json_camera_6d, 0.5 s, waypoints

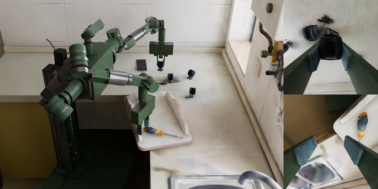R 6 164 1634, 0 83 56, 50 -48 71, 59. L 126 -206 2260, 0 82 57, -100 -6 8, 34. Camera 1226, 0 -83 -56
{"right": {"position": [0.006, 0.164, 1.634], "rotation": [-0.863, -0.285, 0.417, 0.505, -0.485, 0.714], "gripper": 0.059}, "left": {"position": [0.126, -0.206, 2.260], "rotation": [-0.097, 0.564, -0.820, -0.995, -0.058, 0.079], "gripper": 0.034}}

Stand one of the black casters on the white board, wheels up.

{"right": {"position": [0.006, 0.164, 1.634], "rotation": [-0.863, -0.285, 0.417, 0.505, -0.484, 0.714], "gripper": 0.059}, "left": {"position": [0.170, -0.139, 2.095], "rotation": [-0.110, 0.535, -0.838, -0.994, -0.072, 0.084], "gripper": 0.000}}
